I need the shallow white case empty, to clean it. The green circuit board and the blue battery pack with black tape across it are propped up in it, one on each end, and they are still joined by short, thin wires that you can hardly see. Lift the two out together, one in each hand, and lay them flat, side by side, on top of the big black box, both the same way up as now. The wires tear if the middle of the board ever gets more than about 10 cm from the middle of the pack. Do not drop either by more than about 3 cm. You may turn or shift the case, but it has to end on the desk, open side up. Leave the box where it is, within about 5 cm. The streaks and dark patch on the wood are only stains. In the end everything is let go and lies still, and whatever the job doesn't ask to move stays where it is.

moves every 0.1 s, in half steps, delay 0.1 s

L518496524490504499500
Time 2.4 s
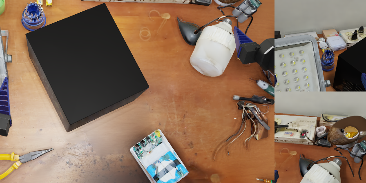C572 R597654324484557581598499521104e612651220 L466657293521527594598495480104e443610167

L534492547480510498500
L543478558482512497500
L549482552478510499500
L557482547477510500500
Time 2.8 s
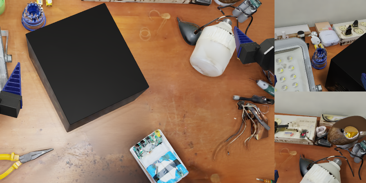C572 R597654324484557581598499521104e612651220 L472656301526540588597490476104e437610178

L556480541479510501500
L558484530478506502500
L568486521476504503500
L568484519480504503500
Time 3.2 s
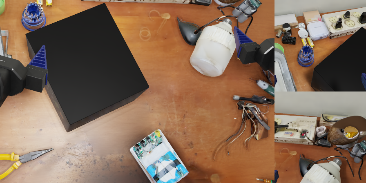C572 R597654324484557581598499521104e612651220 L483654308528556578596486475104e432612196

L567488510480502503500
L573492499476500503500
L573488499479500504500
L573490492479498504500
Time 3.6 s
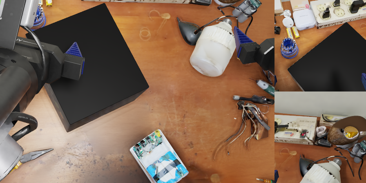C572 R597654324484557581598499521104e612651220 L496653309526569568596485478104e433615217

L575496484479494504500
L578498482479494504500
L575500477480494503500
L570504473480492503500
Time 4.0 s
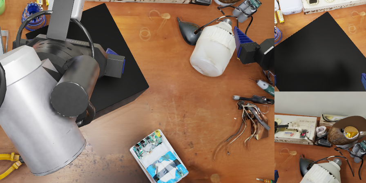C572 R597654324484557581598499521104e612651220 L510653306521580557598484486104e442618238

L568508469480490505500e561484587
L543504482488494503500e528468556
L536506482490494504500
L545514467483488503500
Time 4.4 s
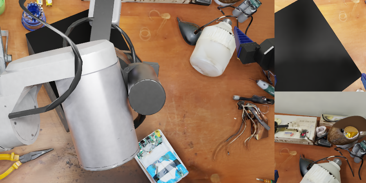C572 R597654324484557581598499521104e612651220 L521654301515586548599485495104e453616253

L564516460480488503500e569488558
L538510478489492502500e532470539
L533512477490492504500
L542520465486486504500
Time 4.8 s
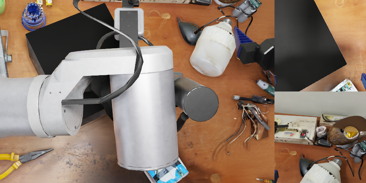C572 R597654324484557581598499521104e612651220 L530657295510591540599486505104e463614262

L557524455482486502500e560478540
L532514475489492502500e530468529
L527516476490492504500
L536526463486484504500
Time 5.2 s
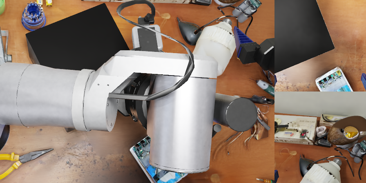C572 R597654324484557581598499521104e612651220 L538661288506595531598489515104e472611267

L550534452482482502500
L528520473491490501500e527478516
L525522472491490501500e521476515
L529532468489484502500
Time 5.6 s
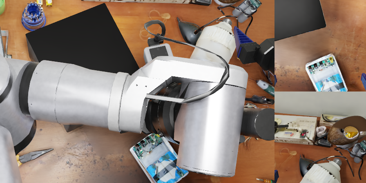C572 R597654324484557581598499521104e612651220 L546666280503597523596491527104e481611270

L541542453484482501500
L524524471491488501500e524490508
L521528473491488501500e518482510
L526538470491484501500
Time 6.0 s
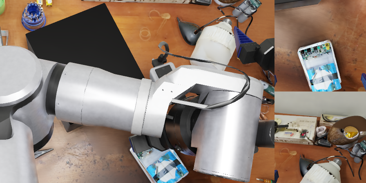C572 R597654324484557581598499521104e612651220 L552672273500599515592494538104e487611271

L532550454486482500500
L520530471490490499500e517494504
L514530477493490500500e511482507
L513532480496488500500
